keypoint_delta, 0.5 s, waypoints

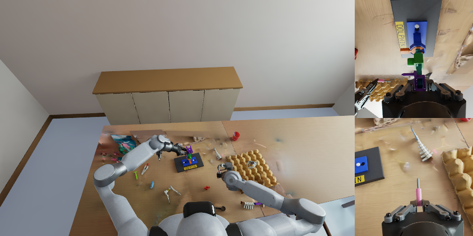R 290 1216 510, -1 87 49, 100 1 0, 11. L 53 1111 630, 69 70 18, -25 0 97, 22. Camera 1290, -2 75 66, 100 2 0

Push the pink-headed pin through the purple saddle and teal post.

R341406515475488506451489515 L500500500505500479495500521
